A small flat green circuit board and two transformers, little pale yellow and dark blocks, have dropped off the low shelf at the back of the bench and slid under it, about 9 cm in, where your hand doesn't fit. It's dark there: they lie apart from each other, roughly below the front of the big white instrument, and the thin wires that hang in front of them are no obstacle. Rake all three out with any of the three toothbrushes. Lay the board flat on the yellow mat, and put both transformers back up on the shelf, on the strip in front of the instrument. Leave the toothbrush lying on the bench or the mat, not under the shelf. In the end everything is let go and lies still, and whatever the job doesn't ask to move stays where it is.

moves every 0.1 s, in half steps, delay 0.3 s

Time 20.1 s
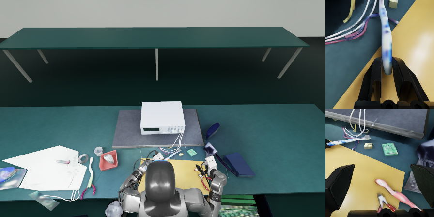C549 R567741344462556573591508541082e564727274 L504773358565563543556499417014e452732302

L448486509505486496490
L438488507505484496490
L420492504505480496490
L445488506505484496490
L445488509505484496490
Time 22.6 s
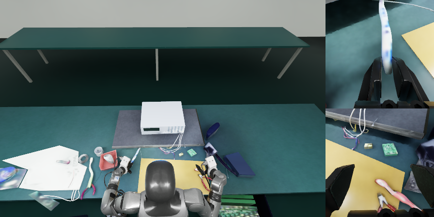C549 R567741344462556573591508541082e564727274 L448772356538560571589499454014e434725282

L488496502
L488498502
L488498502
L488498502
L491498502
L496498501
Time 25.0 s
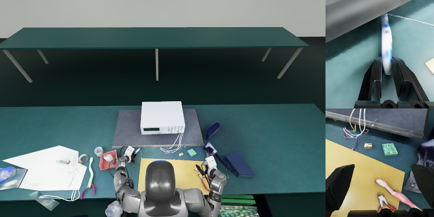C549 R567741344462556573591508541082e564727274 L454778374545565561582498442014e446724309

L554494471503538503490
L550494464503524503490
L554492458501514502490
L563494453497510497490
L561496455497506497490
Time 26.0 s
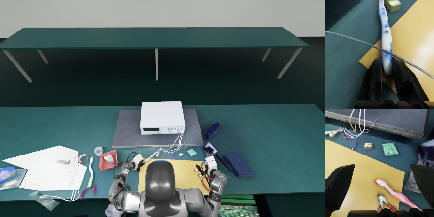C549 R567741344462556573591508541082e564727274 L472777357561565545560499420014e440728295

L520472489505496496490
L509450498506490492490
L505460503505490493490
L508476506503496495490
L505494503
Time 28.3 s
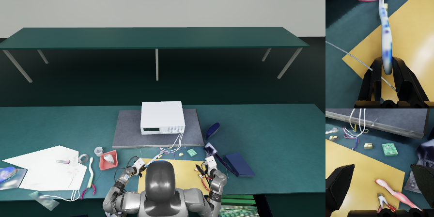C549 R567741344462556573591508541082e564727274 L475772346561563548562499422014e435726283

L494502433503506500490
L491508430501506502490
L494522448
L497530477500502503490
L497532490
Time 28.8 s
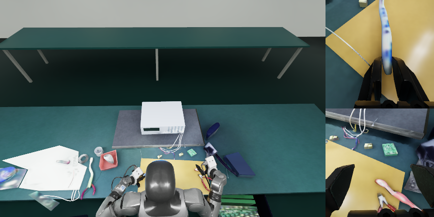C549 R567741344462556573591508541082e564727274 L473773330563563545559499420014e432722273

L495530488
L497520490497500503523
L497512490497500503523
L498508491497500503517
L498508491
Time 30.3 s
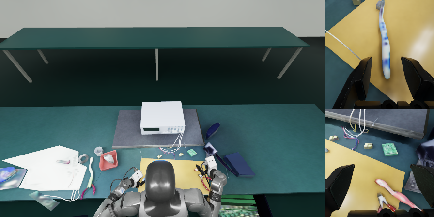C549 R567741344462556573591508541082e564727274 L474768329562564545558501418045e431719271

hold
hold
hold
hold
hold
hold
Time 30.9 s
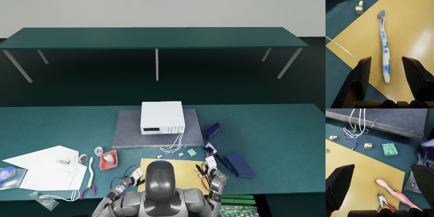C549 R567741344462556573591508541082e564727274 L475766330562564545559500419045e430718272

L514502527498500501500
L531504553
L537506560497500503500
L536514556494498505500
L536516559494498505500
L534514560494498505500
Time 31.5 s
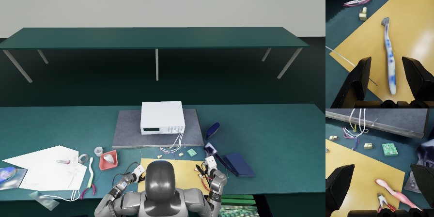C549 R567741344462556573591508541082e564727274 L479765338563563545559500419045e432722278

L530514561495500507500
L532512564498500507500
L531510563499500506500
L519508542
L514504535499500506505
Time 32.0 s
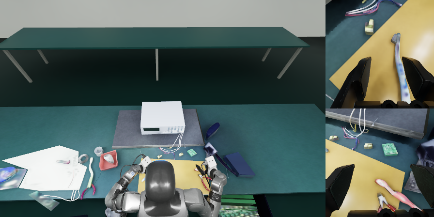C549 R567741344462556573591508541082e564727274 L488767351561566544560498420045e439727292

L517500536501500504505
L519496539
L515498534
L514494530
L514492527
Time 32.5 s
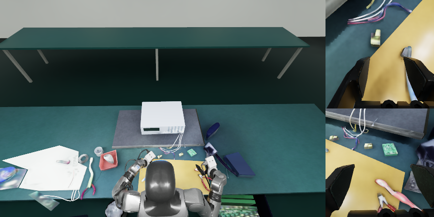C549 R567741344462556573591508541082e564727274 L492769359559568543560498420050e445729300

L513490525
L513488525
L513488525
L513488525
L511488522
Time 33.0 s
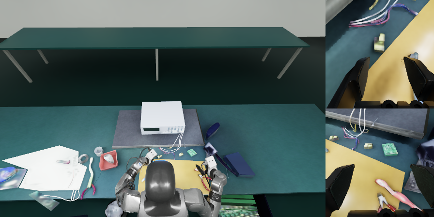C549 R567741344462556573591508541082e564727274 L493770362558569542561497421050e447729304

L510486518504502502500
L510484515504502502500
L509484514506504501500
L507486512506504501500
L509484514506504501500
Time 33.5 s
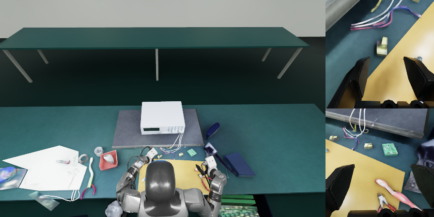C549 R567741344462556573591508541082e564727274 L494770364558570542561497421050e449728305

L506490511
L504494505
hold
hold
hold
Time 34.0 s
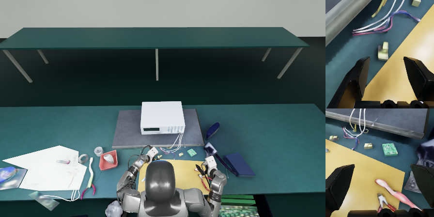C549 R567741344462556573591508541082e564727274 L495769365558569543560499420050e450728307

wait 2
L510512512
L521524522
L520536525501502502500
L513540523
L504538515
L498536507
L496528501
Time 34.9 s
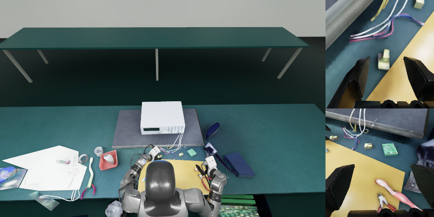C549 R567741344462556573591508541082e564727274 L500773369559569542559499419050e455728310

L498516501
L500508500500502500460
L500504500500502500460
L502502499500500500472
L502500499500500500489
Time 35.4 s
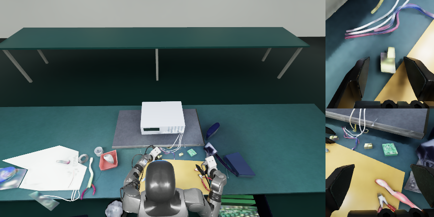C549 R567741344462556573591508541082e564727274 L499778370559569542559499419036e458728311

L503500500500500500489
L502502499500500500489
L499482496
L501460494
L503432485501500494490
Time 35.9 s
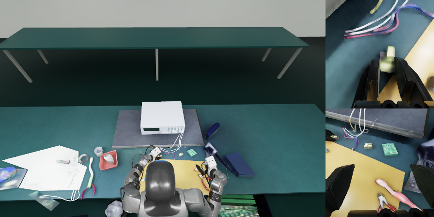C549 R567741344462556573591508541082e564727274 L500778370559569542558499419019e457728311

L504418476500500490490
L505442481501500492490
L505472488501500494490
L502498493
L498504494
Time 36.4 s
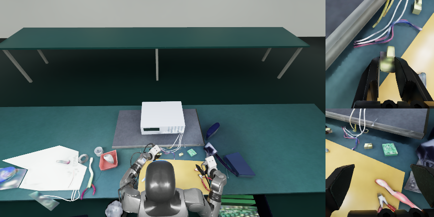C549 R567741344462556573591508541082e564727274 L500764368561566544557501418019e453727310

L496506495
L496504495
L497502497
hold
hold
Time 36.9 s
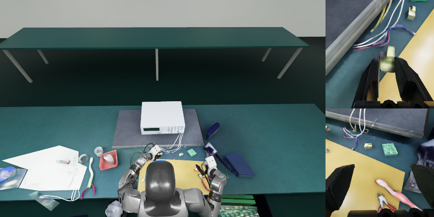C549 R567741344462556573591508541082e564727274 L500764368561566544558500418019e452727309

hold
hold
L490470503500484497490
L479440507502468496490
L472424513502460496490
L470424520503460497490
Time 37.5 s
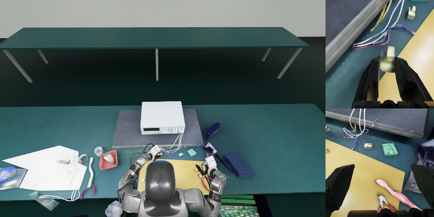C549 R567741344462556573591508541082e564727274 L499763368560566545560500420019e452727309

L468450540500462500490
L466472562497466503490
L475486557497476503490
L472500560495478504490
L471502568495476504490
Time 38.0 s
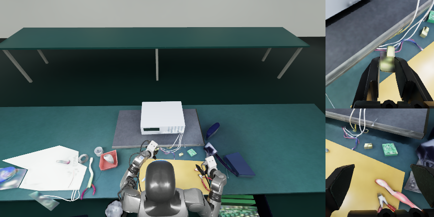C549 R567741344462556573591508541082e564727274 L493750374545565561581499441019e454727310

L473498571498478504490
L474508563497480505490
L474516560498480507490
L485524541499488506490
L491532520503496503490
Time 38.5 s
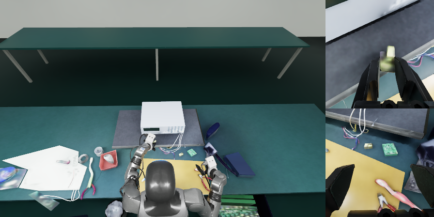C549 R567741344462556573591508541082e564727274 L487751387533569565590498456019e459721318

L498522510
L504512507505502503490
L503508503501502504520
L503502503501502504520
L503502500501502504513
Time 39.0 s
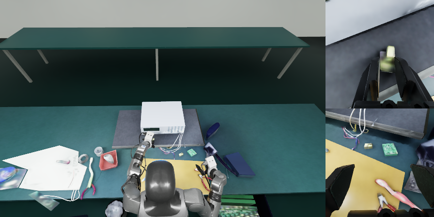C549 R567741344462556573591508541082e564727274 L485757392529569566592498462019e462719320

hold
hold
hold
L498478494
L494456487
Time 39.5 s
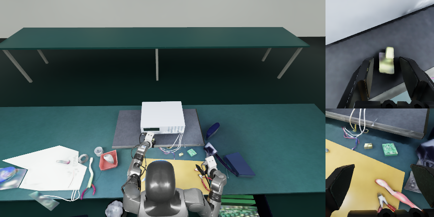C549 R567741344462556573591508541082e564727274 L485757393530568567592498461037e462719320

L491428471509502495500
L490416459517502489500
L488406451524502488500
L489400452527502488500
L486400449525502487500
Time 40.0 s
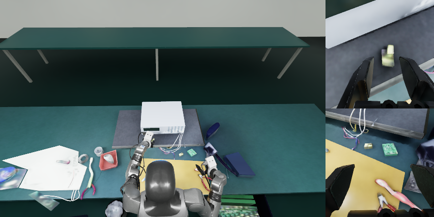C549 R567741344462556573591508541082e564727274 L482749388528567568592501461037e458721318

L481402448525502487500
L486436465518502490500
L494470484509500495500
L499492496
hold
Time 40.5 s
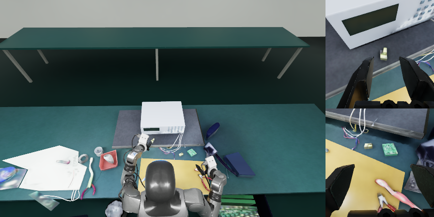C549 R567741344462556573591508541082e564727274 L479730378534552579592500460037e453725312

hold
hold
hold
hold
hold
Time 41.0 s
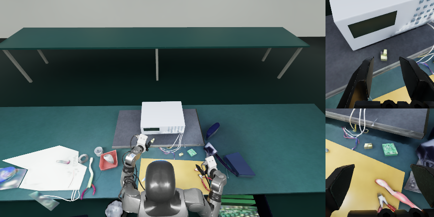C549 R567741344462556573591508541082e564727274 L479729377534551579592500461037e452726311

R496520524496502498500
R493540545493506495500
R494548552491506495500
R492554550489506493500
R492558556489506493500
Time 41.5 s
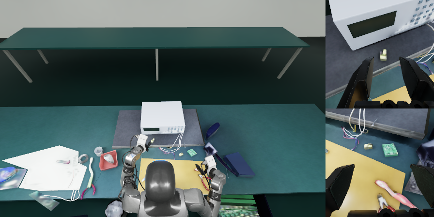C549 R567743348463558573591508540082e564728277 L479729377534551579592500461037e452726311

R492554553491506492500
R489554553489506493500
R489552553489506493500
R490550550491506492500
R493536532493502495500
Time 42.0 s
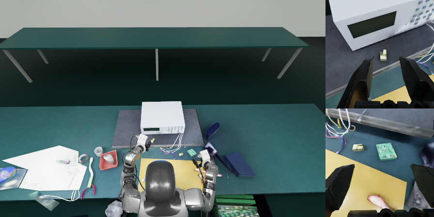C549 R565755360470564570594506535082e561729287 L479729377534551579592500461037e452726311

R493528526496502495494
R493522529496502495494
R493518532
R490516526
R492514522497500497500
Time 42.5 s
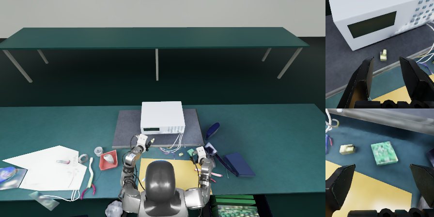C549 R564763367475569568595505531077e559729295 L479729377534551579592500461037e452726311

R491510520
R491506520
R491506520
R491506520500498497500
R491504518
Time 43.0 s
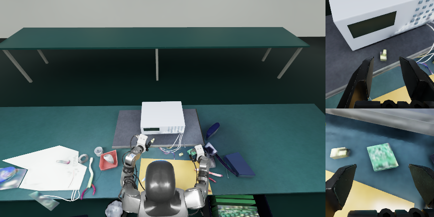C549 R563767371476571566596505529076e557728300 L479729377534551579592500461037e452726311

R492498512
R490494510
R490492510
R492492512
R492490512
